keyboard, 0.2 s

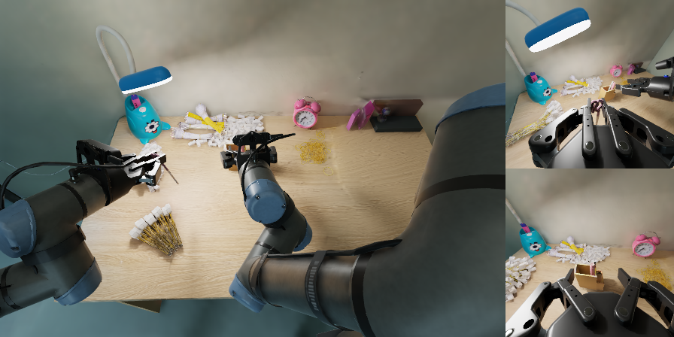R -14 611 471, -14 52 84, 99 2 15, 88. L -228 528 372, 42 46 78, 90 -11 -43, 22. Camera 775, 1 84 54, 100 -1 0

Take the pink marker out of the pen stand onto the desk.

R> a2 f6 s4 i1 j1 L> x22
